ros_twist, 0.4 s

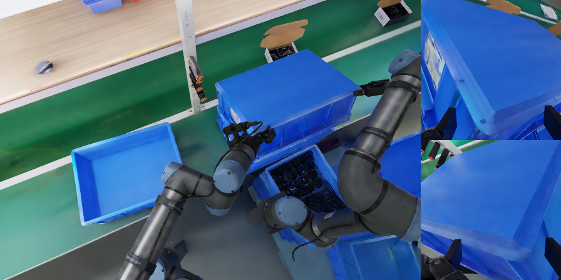R 310 -666 457, 44 65 -62, 30 -76 -58, 88. L 307 -254 458, 46 -63 -63, -29 -77 57, 88. Camera 91 20 1270, 29 -12 -95, -39 -92 0

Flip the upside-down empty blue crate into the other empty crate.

right_twist: {linear: {x: 0.043, y: 0.000, z: 0.068}, angular: {x: 0.00, y: -0.09, z: 0.00}}
right_gripper: {position: 0.088}
left_twist: {linear: {x: 0.045, y: 0.000, z: 0.070}, angular: {x: -0.01, y: -0.08, z: 0.00}}
left_gripper: {position: 0.088}
